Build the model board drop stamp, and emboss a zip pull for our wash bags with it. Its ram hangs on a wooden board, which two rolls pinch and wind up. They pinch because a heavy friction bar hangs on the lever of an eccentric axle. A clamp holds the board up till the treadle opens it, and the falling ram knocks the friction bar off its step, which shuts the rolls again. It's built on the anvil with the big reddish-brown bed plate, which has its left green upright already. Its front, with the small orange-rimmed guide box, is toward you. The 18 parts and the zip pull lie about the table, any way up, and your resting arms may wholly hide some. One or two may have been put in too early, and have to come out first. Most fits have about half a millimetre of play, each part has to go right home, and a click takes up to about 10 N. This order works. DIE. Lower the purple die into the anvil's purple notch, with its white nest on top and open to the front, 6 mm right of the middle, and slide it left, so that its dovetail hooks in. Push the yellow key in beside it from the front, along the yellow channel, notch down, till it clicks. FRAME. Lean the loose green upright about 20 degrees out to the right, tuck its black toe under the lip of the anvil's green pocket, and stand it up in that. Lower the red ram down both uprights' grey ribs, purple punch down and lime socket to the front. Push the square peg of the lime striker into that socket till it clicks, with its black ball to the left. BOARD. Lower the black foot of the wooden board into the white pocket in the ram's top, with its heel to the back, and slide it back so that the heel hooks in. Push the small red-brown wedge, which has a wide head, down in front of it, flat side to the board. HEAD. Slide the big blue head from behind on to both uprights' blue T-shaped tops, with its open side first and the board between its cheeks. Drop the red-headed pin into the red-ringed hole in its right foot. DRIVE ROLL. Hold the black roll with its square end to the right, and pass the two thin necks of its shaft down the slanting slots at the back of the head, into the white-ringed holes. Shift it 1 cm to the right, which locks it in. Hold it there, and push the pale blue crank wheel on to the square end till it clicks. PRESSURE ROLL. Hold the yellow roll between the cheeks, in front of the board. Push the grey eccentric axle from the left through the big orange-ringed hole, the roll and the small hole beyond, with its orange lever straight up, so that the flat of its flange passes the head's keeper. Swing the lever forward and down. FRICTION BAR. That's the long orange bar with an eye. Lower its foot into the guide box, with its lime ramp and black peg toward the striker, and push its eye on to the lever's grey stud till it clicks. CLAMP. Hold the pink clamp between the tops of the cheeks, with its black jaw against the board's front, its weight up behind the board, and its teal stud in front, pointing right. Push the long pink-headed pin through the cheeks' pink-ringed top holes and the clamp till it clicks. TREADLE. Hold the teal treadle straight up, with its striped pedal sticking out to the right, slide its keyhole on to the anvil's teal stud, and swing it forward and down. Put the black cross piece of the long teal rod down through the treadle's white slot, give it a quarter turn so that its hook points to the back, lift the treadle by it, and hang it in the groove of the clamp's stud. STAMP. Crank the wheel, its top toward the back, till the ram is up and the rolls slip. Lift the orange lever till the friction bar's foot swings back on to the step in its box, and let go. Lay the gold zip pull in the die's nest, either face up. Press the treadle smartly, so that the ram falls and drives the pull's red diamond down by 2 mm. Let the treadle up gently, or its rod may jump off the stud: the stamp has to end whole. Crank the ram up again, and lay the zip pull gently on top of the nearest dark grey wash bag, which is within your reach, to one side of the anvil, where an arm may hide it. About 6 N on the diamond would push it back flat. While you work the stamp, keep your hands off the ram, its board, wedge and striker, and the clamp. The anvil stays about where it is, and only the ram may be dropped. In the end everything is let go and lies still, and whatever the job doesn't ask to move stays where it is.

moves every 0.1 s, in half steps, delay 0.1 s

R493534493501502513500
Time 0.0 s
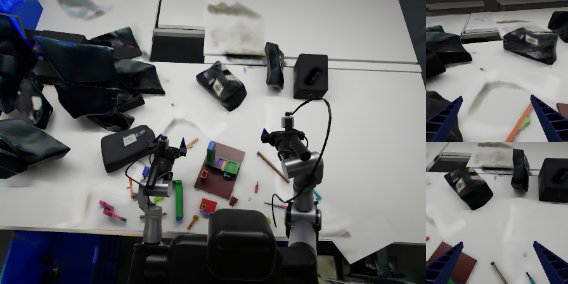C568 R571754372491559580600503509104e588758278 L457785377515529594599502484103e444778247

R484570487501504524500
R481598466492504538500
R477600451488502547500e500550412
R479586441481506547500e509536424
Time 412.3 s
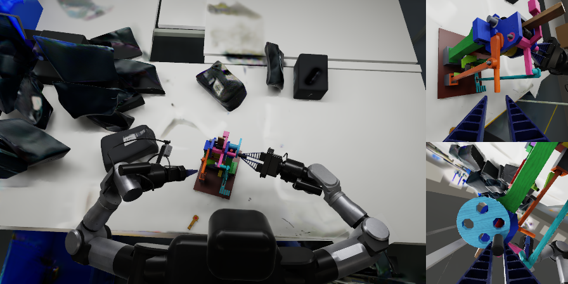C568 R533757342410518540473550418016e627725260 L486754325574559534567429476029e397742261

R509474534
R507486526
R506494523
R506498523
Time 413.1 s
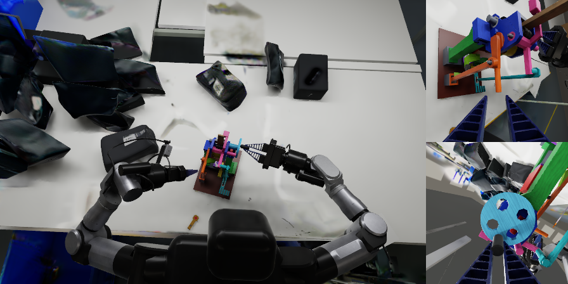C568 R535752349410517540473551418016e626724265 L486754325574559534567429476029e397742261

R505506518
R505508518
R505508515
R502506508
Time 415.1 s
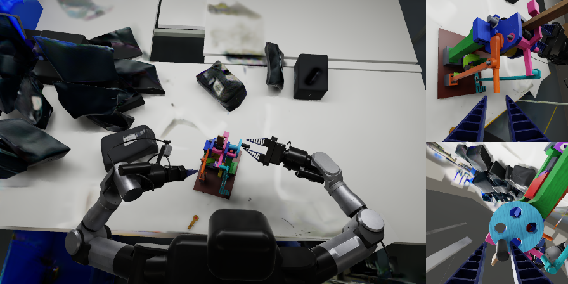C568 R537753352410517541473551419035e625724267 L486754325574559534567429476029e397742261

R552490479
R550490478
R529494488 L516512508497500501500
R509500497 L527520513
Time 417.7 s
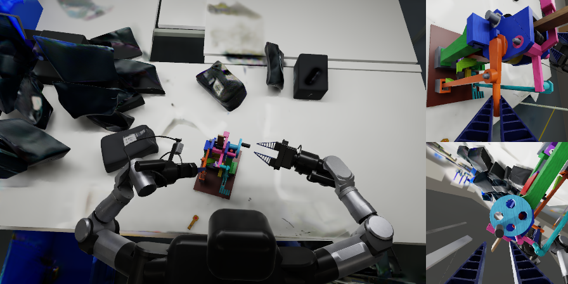C568 R546752348410517541473551419036e628720262 L496761330573561532568429481011e403745269

L501484503478500507500
L501484503477500506500
L501482503477500506500
L501482503478500507500
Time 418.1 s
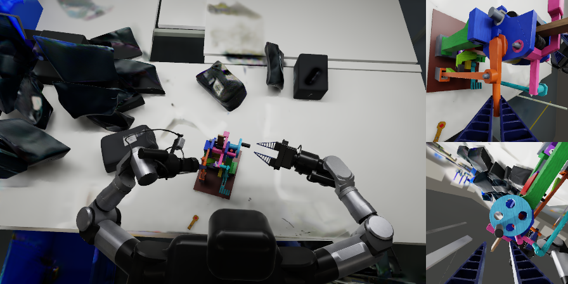C568 R546752348410517541473551419036e628720262 L496758330570569521571430492011e405739279

L501482506476500508500
L501482506473500509500
L502482508473500509500
L502482508474500507500
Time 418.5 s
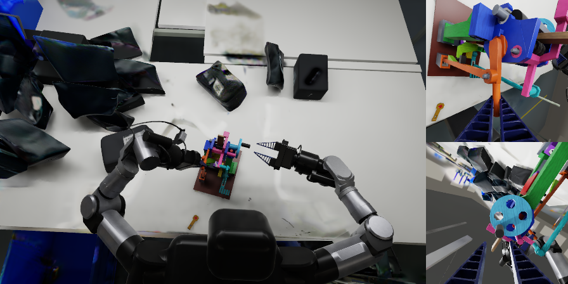C568 R546752348410517541473551419036e628720262 L496754330565575508575434505011e410732288

L503482507472500506500
L503482507471500508500
L503488507482500505500e515464521
L502496504e497478505
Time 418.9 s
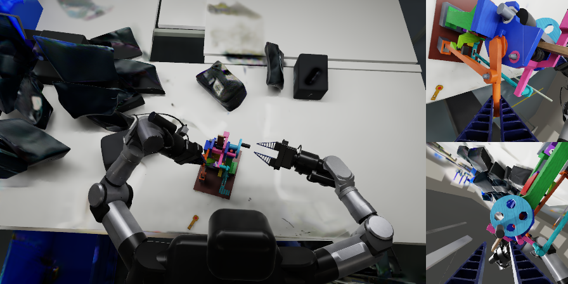C568 R546752348410517541473551419036e628720262 L496751331562579493578440516011e417727296

hold
hold
hold
L499506497509500497500
L499512494520500494500
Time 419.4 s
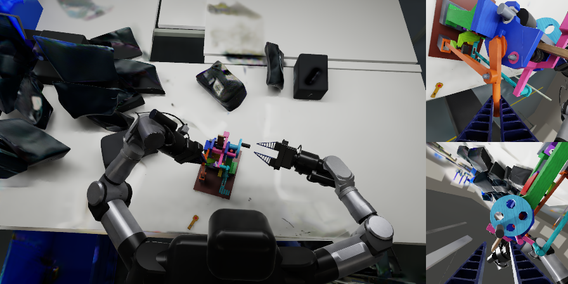C568 R546752348410517541473551419036e628720262 L496751331562579493578440517011e416724295

L499516494523500494500
L499514494523500494500
L499514494522500493500
L499514494522500493500
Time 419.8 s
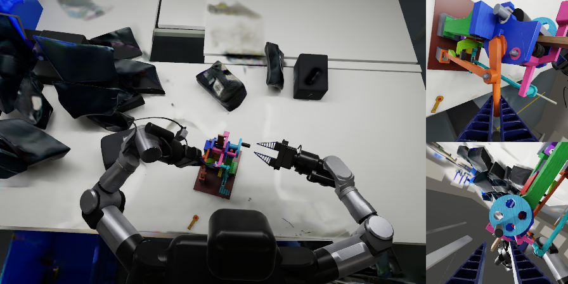C568 R546752348410517541473551419036e628720262 L496753331565576505576435507011e410728290

L498508496514500497515e479504477
L499502497504500501515e489496491
L499502497500500500510
L501502496
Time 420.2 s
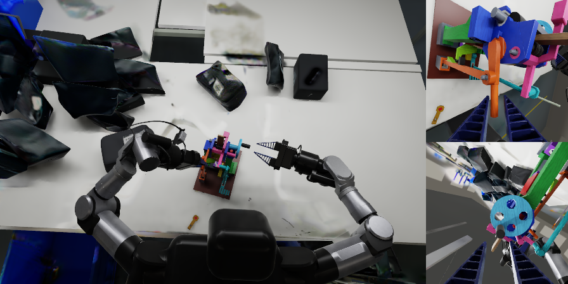C568 R546752348410517541473551419036e628720262 L496755331567574511574433502024e406729286

hold
hold
hold
L483482496
L466464494
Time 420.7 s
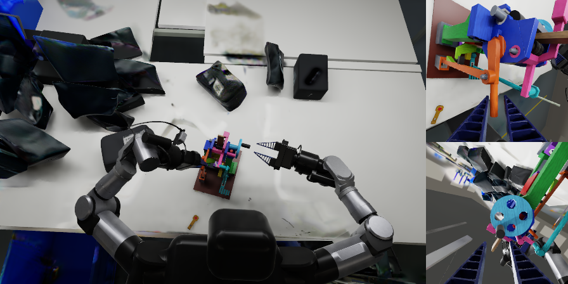C568 R546752348410517541473551419036e628720262 L496754330567574510574433502025e406729285

L458454499
L458456499
L474474500
L492492502
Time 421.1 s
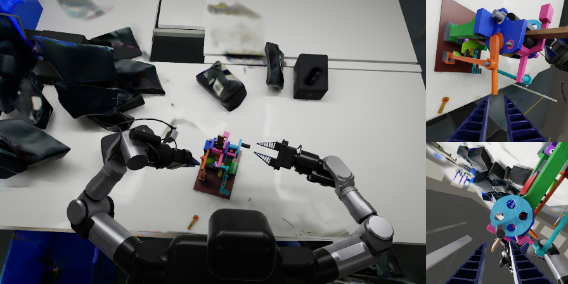C568 R546752348410517541473551419036e628720262 L488746329567574511574433502025e403725283

hold
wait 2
R502514475506492494500 L498500503
R503528447515482488500 L496500507
R484542430523472484500 L492500509
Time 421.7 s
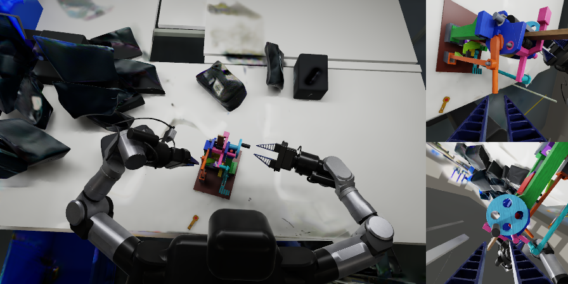C568 R546753344409518538478555420036e628721261 L487746329567574511574433502025e402724283

R461546424526466481500 L492500512
R450546420530462484500 L491498513
R450544420531462485500 L491498513
R453544422532462487500 L491500513499500502500
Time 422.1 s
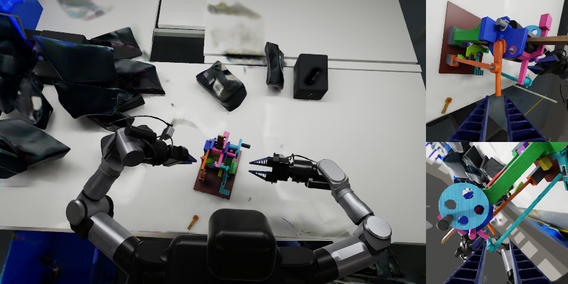C568 R539763328405524519504572431036e628723262 L485746332567574511574433502025e402724283

R454544420532460487500 L492500512
R458546422532460487500 L492498512
R460544422533460490500 L491500513
R465544422533460493500 L491500513
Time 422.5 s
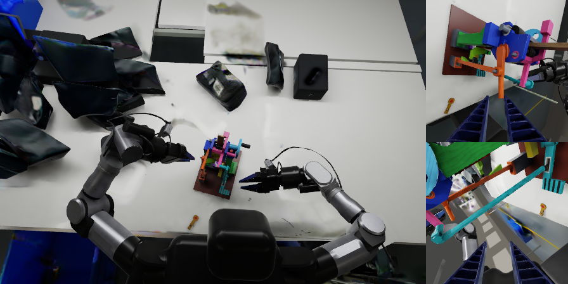C568 R530772312405531498528585455036e626726264 L483746334566574511575433502025e403723284

R468544422532460495500 L492500512
R471544424532460495500 L492498512
R474544423532460495500 L492500512
R475544424533460497500 L492500512
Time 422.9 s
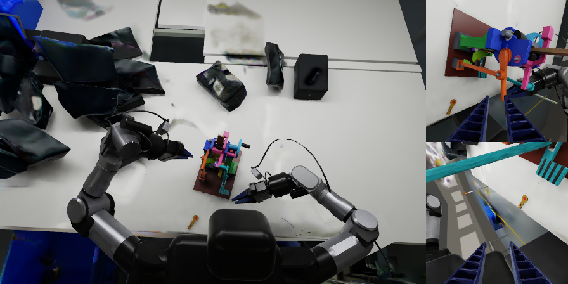C568 R524782296410538480541590487036e623730267 L481745336566574511574433502025e403723285

R480544425533458500500 L491500511e499484502
R479544426533458500500e483508522 L491498511e497482501
R476542427531458501500e481506526 L488498514
R470540435531458501500 L491498513
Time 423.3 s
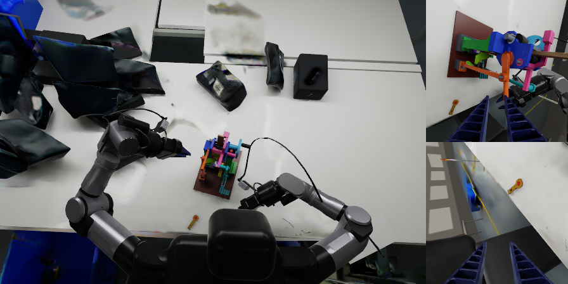C568 R519791281418545464540589522036e620733270 L479746338566574510574433502025e403721285

R466536447532458502500 L492500512
R462530466533460505500 L493500510
R461528479534460506500 L491500511
R464528486536460504500 L491500511
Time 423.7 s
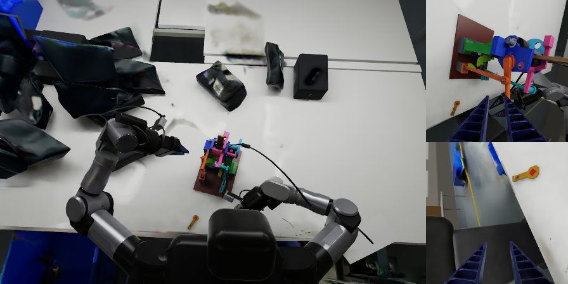C568 R512799272430554453527581552036e613736277 L477745341566574510574433502025e403721285

R464528486534460503500 L492500512
R465528484534460503500 L492500512e501484503
R467528485534460506500 L491500511e499482502
R469526485534458506500 L490500512
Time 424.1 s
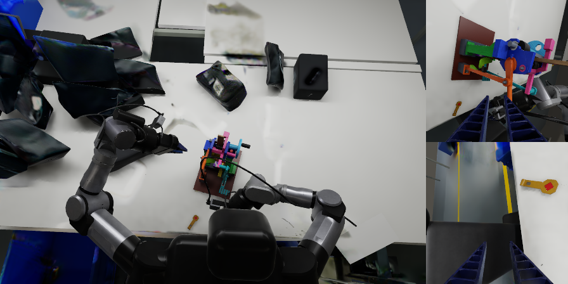C568 R505805269442564450506565576036e602739286 L476746342566574510574433502025e404719286

R471526486533458505500 L492500512
R470524488533458505500 L491498511
R472526491533460505500 L491500511
R472520499530462505500e440484533 L492500509
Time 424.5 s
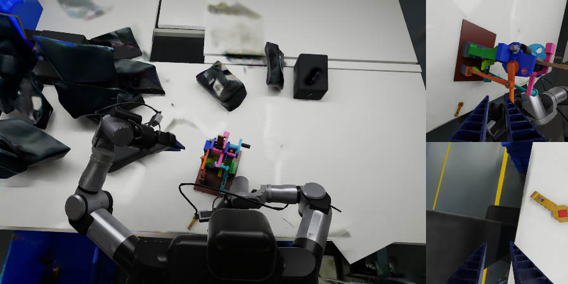C568 R498810266454574451479544587036e590739292 L474745345566574510574433502025e404718286

R473516504527464503500e440480530 L493500510
R475514520528464501500 L493500510
R476512525526464500500 L492502509e497486501
R476510537528464501500 L492502509e497484498
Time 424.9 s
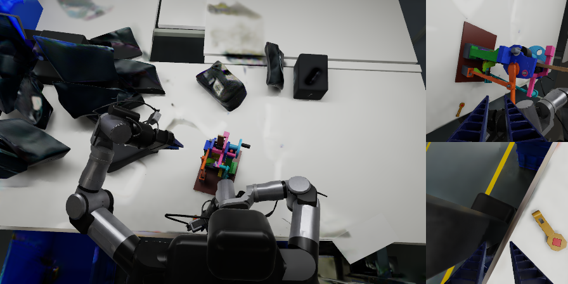C568 R492813267465582455454527585036e578737297 L472745346566574510574433502025e404718287

R476508544528462501500 L490500512
R476508549528460501500 L491498511
R472506551531460501500 L491498511
R475506546526464500500 L492500509
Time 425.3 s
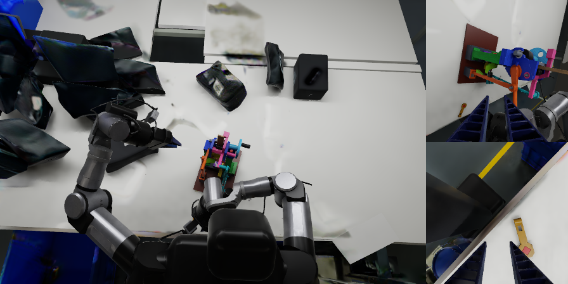C568 R487814275475590463430510571036e566733300 L470745348566574510574433502025e404716287

R479506539523468501500 L493500510501500498500
R486508532517478499500 L496502507
R491506521511486498500e473478504 L497500505
R497504515507494497500e485482505 Le497490498
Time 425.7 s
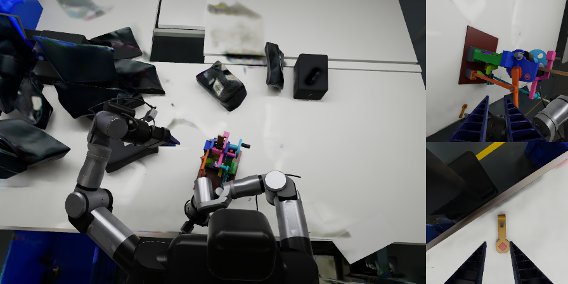C568 R483815281481594471417500556036e558730301 L469745349567574511574433502025e404716287

R501502510 Le497490498
R502502504
R502502504
R502502504
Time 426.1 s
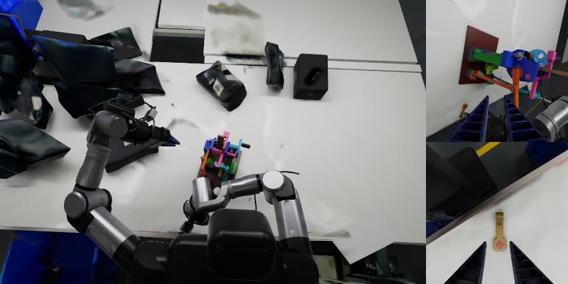C568 R482815282482595473416500554036e556728301 L469746350567574510574433502025e404715287

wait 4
R499510504
R497518508
R497524501
R496522495
R497518491
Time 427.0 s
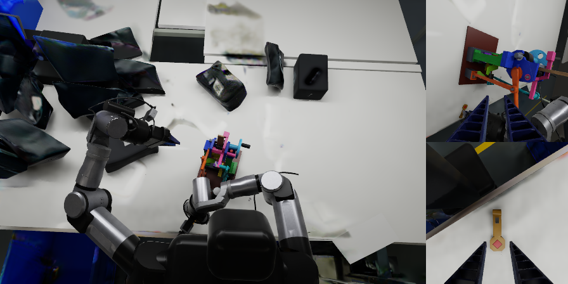C568 R482819284483595474416500555036e556729301 L469745350567574511574433502025e404715287

R495516492
R497514493
R499512494
R497514493
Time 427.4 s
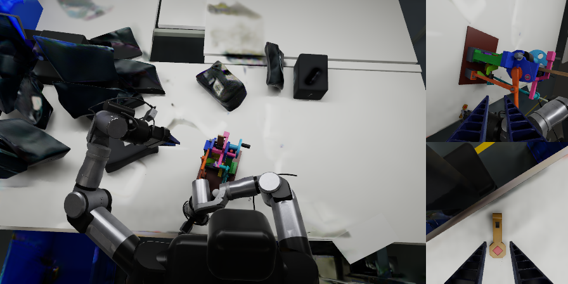C568 R482822283483595474416500555036e555731300 L469745350567574511574433502025e404715287

R497514493
R498508496499500502464
R499502497499500502464
R499500497500500500478
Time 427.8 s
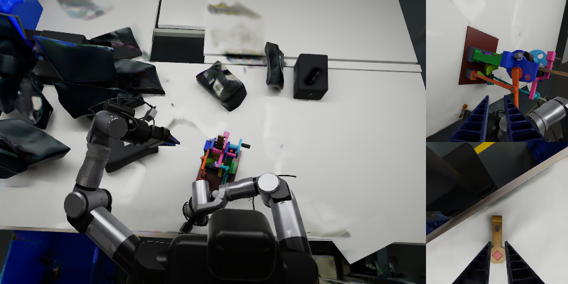C568 R481824282482595474416500555018e554732300 L469745350567574511574433502025e404715287

R499500497500500500488
R499500497500500500488
R501500498500500500488
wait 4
R500488500
R500474500
R485442516502504508490 L502490497496494495500
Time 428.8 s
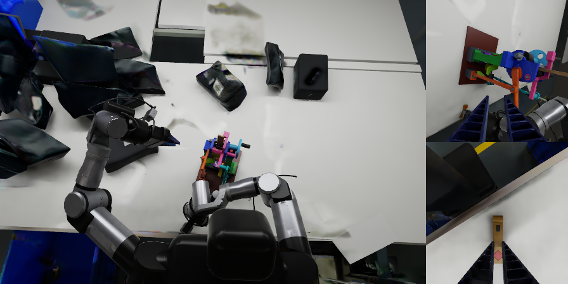C568 R482823282483595474416500555013e555731300 L469745350567574511574433502025e404714287

R472420532503508514490 L503480495489488491500
R464400548505512522490 L504470491485482486500
R461390553507514526490 L504464491482478484500
R463390557509516527490e542444513 L502464489484478485500
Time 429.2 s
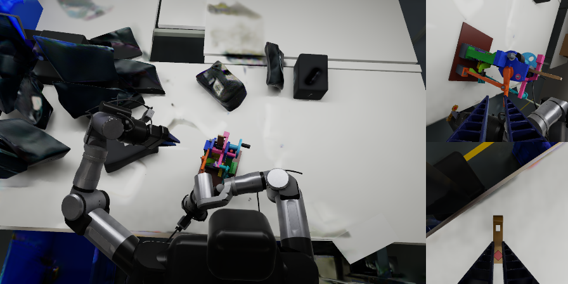C568 R477806289471593477421490560013e560725303 L469741349571569512568428515025e402714285

R467394555509514527490e539446509 L502464489484480485500
R473394559509514527490 L501464491482482484500
R474388562508516529490 L501464491483482482500
R480386563508518529490 L498462492483480482500
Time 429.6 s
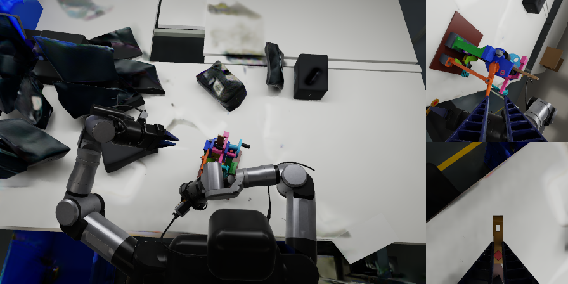C568 R471785301451586487432472568013e569715304 L470733347577562515555424534025e399713282

R486388565508518529490 L497464491482480484500
R499394571508518529490 L498464492482482484500
R509398578506520530490 L498462492482484484500
R516404577506522530490 L497462491482484484500
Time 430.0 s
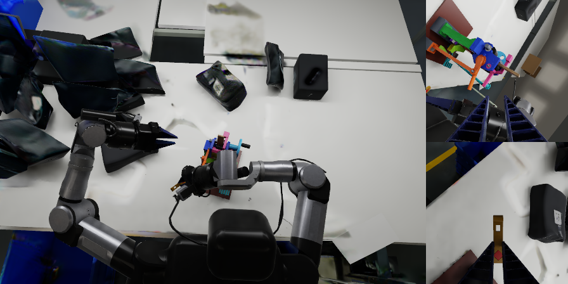C568 R470763316434575499449456574013e580710303 L470725345582554518539423551025e396711277

R520406575506522528490e554478483 L495464492482484484500
R525404576508522529490e553476482 L494464491483484482500
R530400579508524529490 L494462491483484482500
R535398575508524529490 L491464492482486484500
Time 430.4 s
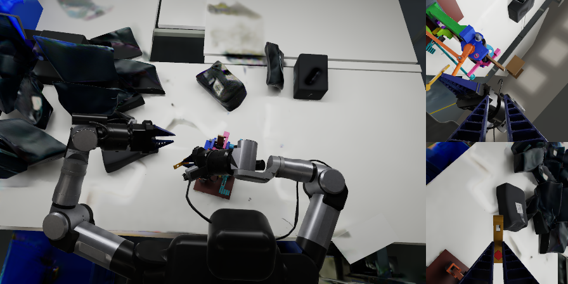C568 R474744332421560514472445578013e592707299 L469716344586545522522427564025e394710272

R537398574509524530490 L491464492482486484500
R527404558509518527490 L499474494484488485500
R518414543507514522490 L508488495487492487500
R508434529504510517490 L511498498491496492500
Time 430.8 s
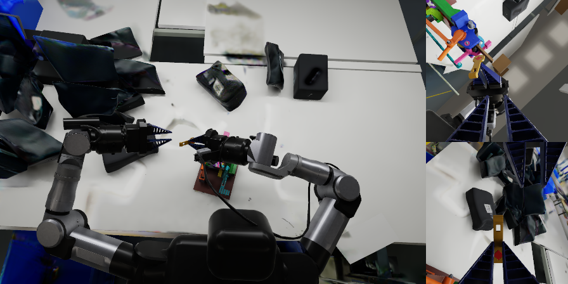C568 R481725345414543529495437578013e599705295 L468710343589538525507433574025e391708268

R506450520504506512490 L511500498494496494500
R501472510503502507490 L508502498
R501488506 L502504497
R499496502
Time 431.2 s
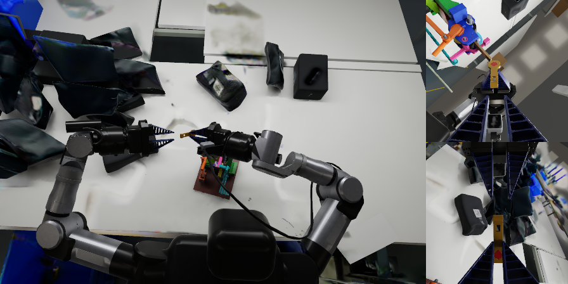C568 R482717348413536533502436577013e601704295 L470710342590535526503436576025e391709267

R499494502
R499494502
R499496502
R500496500
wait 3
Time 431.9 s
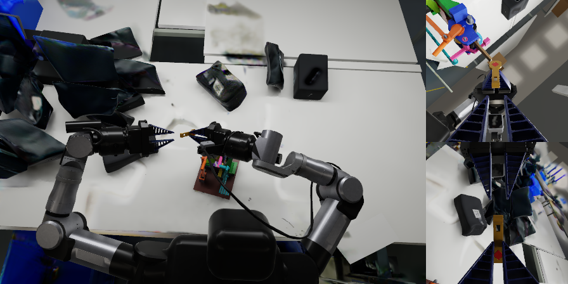C568 R482717348413536533503436577013e601704295 L470710342590535526503436576025e391708267

hold
L509500501499498504500
L519500500499496509500
L524504504500498507500
L523508505
L517508506
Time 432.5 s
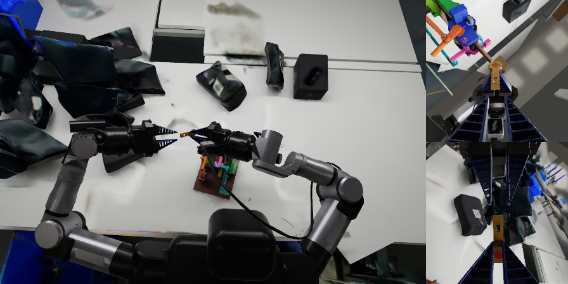C568 R482717348413536533503436577013e601704295 L473710343588539527504436577025e391707267

L516506505
L513506506
L513508506
L513506506
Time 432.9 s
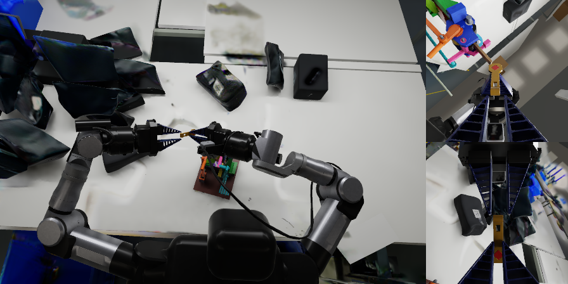C568 R482717348413536533503436577013e601704295 L476711344588539527504436577025e392708269

L512506503
L506504502500500500475
L502502501500500500475
L501500503500500500487
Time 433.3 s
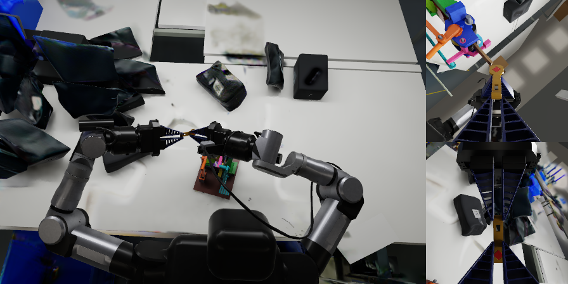C568 R482717348413536533503436577013e601704295 L478712344588539527504436577014e392708270

L501500503500500500487
L501500503500500500487
hold
hold
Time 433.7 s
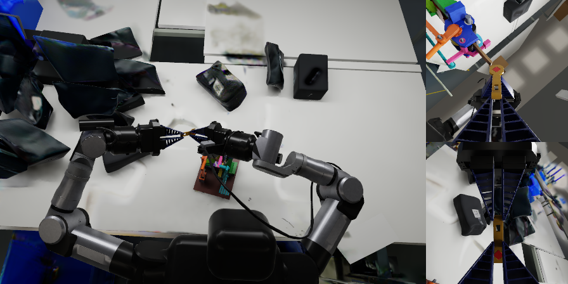C568 R482717349413536533503436577013e601704295 L478712344588539527504436577014e392708270

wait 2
R498500499500500500517
R498500499500500500517
R498500499498500499513
hold
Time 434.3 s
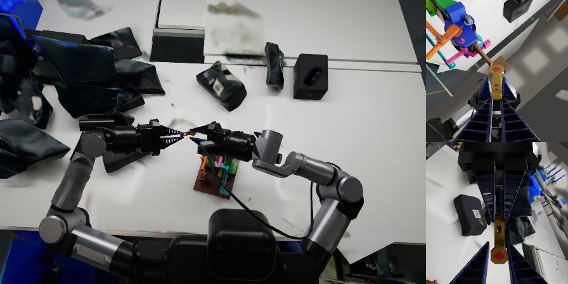C568 R481717348413536533502436577028e601704295 L478712344588539527504436577014e392708270

hold
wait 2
R520492494
R540484486
R548480481
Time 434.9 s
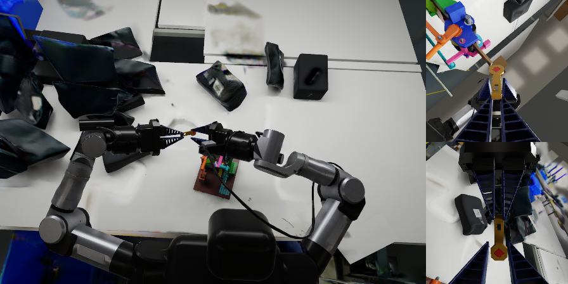C568 R484715347413536533503436577028e602703293 L478712344588539527504436577014e392708270

R547482478
R556512477502488497500
R566540476504478493500
R583568475500478493500
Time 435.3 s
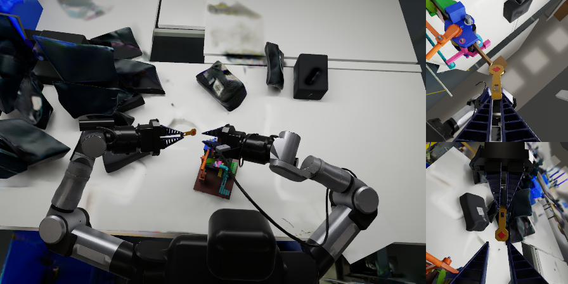C568 R495715342412537528496435576028e611704286 L478712344588539527504436577014e392708270

R592572469502482494500
R589576470501488496500
R578572468499492497500
R578572468499496497500
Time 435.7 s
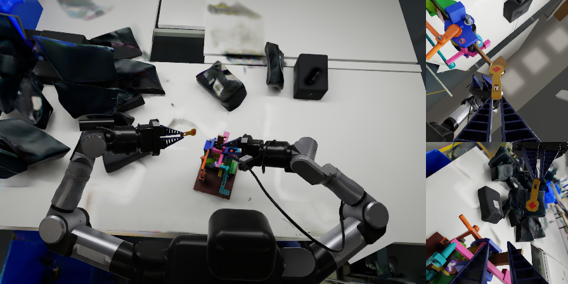C568 R512729337410541518484434573028e621712275 L478712344588539527504436577014e392708270

R583572468
R562578467
R543582463e525504443
R526584471497504501500e516508458
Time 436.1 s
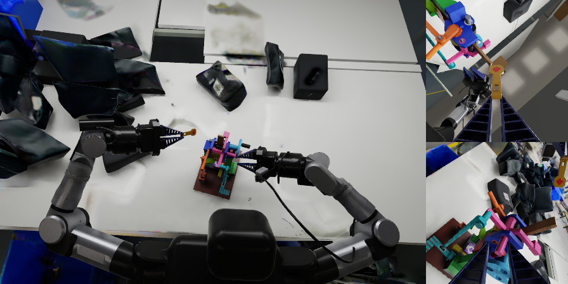C568 R526744330411542517483433572028e628717262 L478712344588539527504436577014e392708270

R521590485497508498500
R517594496500510500500
R514598507502514501500
R515606521503522499500
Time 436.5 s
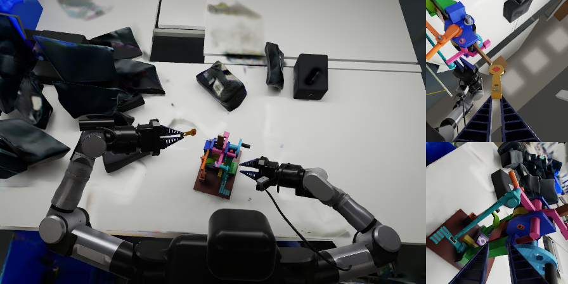C568 R530762329412542523487433573028e630721256 L478712344588539527504436577014e392708270

R517610533504528498500
R515610531502532494500
R515608529499534490500
R495570511500518493500
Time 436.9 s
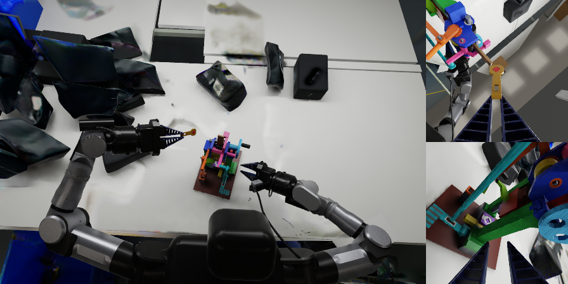C568 R534784337421543543501431573028e629728255 L478712344588539527504436577014e392708270

R483534496501508496500
R508522505501512491500e478408581
R520540513502524482500e462394609
R516538513501524479500e456384622
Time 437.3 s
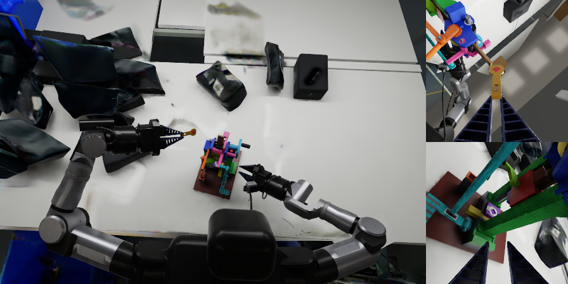C568 R534792337425547547504432573028e627727260 L478712344588539527504436577014e392708270

R513534516504526479500e449380634
R510518521507524486500e451376633
R505500522510518492500e453376627
R499490516508510498500e457378618
